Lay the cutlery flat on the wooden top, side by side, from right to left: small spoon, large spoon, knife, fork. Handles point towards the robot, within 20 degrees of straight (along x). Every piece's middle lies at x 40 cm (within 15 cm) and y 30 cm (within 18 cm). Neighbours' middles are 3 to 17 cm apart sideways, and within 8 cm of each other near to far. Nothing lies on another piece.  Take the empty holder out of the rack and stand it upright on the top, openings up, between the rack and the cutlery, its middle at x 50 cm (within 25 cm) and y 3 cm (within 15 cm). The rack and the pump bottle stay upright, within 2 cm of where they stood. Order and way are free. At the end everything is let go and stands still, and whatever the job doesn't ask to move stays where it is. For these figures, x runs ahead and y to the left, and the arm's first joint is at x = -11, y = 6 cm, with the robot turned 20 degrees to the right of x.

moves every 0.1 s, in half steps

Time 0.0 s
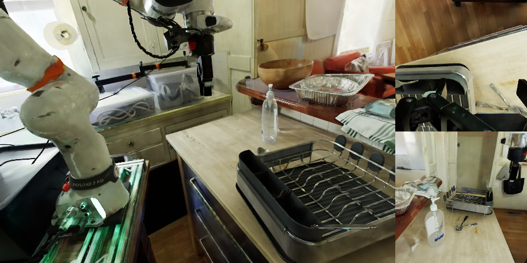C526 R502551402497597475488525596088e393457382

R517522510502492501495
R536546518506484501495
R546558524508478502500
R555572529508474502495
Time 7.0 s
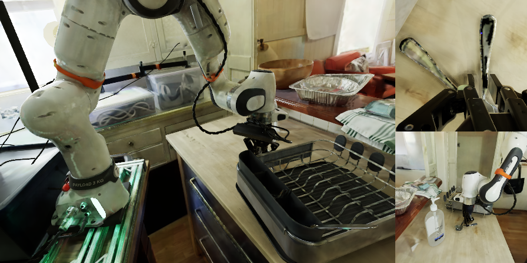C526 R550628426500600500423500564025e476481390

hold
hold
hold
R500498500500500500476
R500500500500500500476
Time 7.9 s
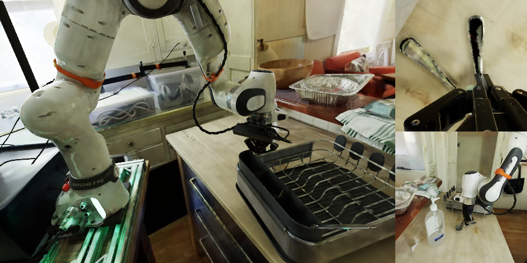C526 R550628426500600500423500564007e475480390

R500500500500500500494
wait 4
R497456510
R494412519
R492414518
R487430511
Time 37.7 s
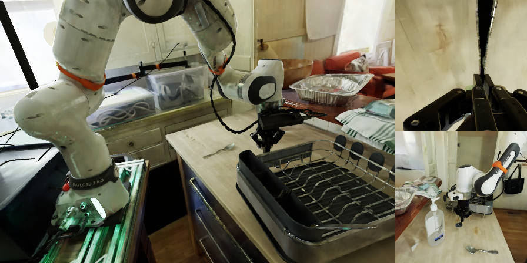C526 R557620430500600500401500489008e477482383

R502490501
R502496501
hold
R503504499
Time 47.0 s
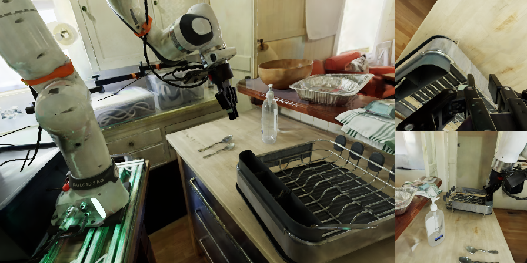C526 R525572412521594472546516587025e419454380

R517488394489540487506
R517496394489540487508
R517500394488540489500
R517504394488542489507
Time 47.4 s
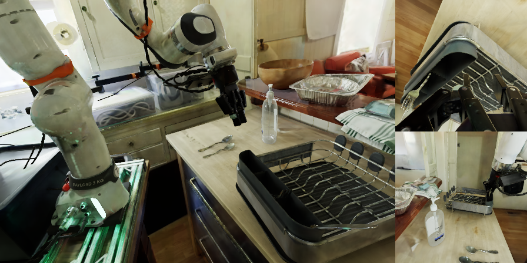C526 R527572397522591464564515576035e417454379

R519504395488542489500
R520506396488542489506
R523508396490542490500
R525510397490542490506
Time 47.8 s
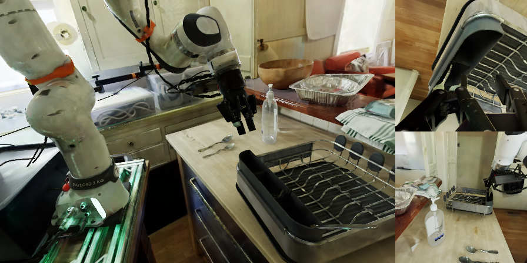C526 R529572383521588456579511560041e418454379

R526512395490542490500
R527512396488542489506
R531512398487542490500
R534510397487542490506
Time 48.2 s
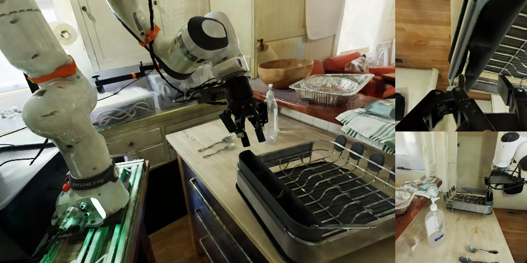C526 R530574368517584449591507542047e421454379

R535510403489540491500
R532508424490530494500
R529508434490526497500
R527506441490524497500
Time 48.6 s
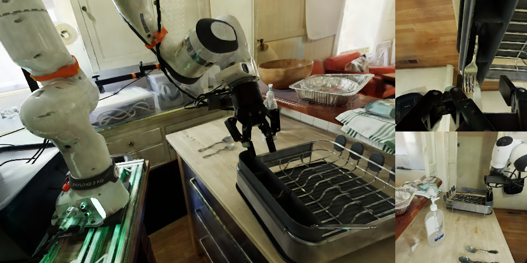C526 R533575357513582445596503527050e426454379

R527506444492522498500
R525504448492520498500
R523504456493516500500
R522504462493514500505
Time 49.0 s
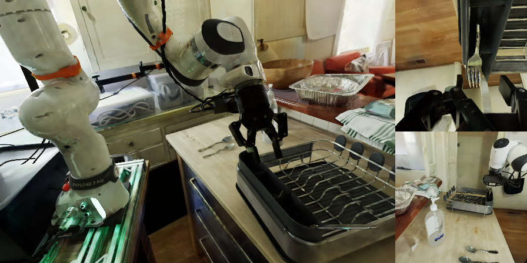C526 R534575352511581442598500519051e429455379

R520504465493512500505
R520504465493510500500
R518504464495510501500
R518504464495510501500
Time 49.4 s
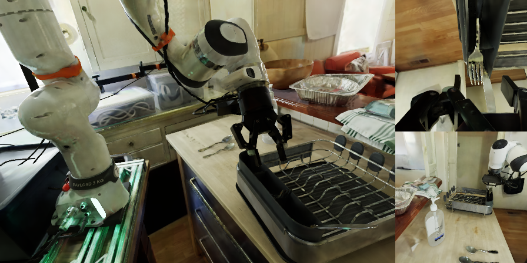C526 R535576349510580441599498514055e430455378

R518502469494508503500
R518502476494506503500
R515502481495504504500
R514502483495504504500
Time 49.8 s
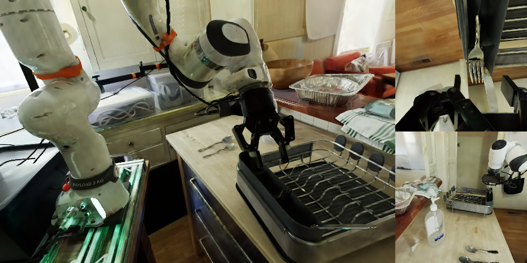C526 R535576348509580441599498513055e432455378

R514502483495504504500
R514502483495504504500
R514502487495502504500
R511504493
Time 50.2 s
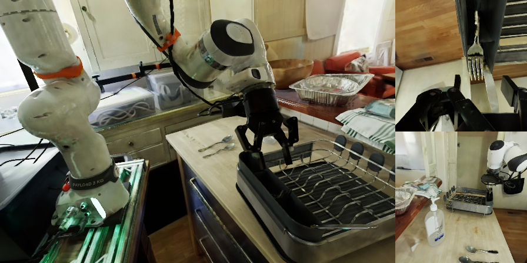C526 R536576346507579439599499511055e434456378

R506502497
hold
hold
R496496502
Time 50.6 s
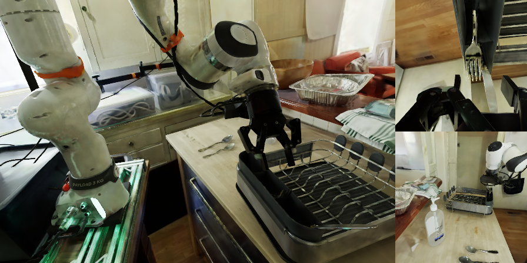C526 R537577345507579439599500511055e436456378

R496496502
R496496500
R496496500
R496496500
R496496500
R496496500
R496498500
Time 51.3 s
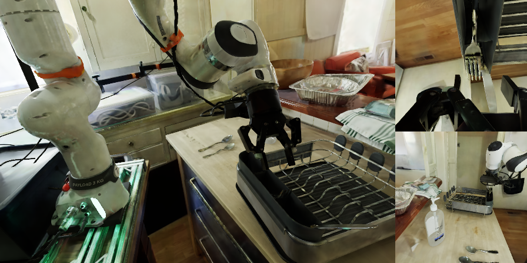C526 R537576346507579439599500511055e435456378

R496498500
R495500501
R495502501
R495502501
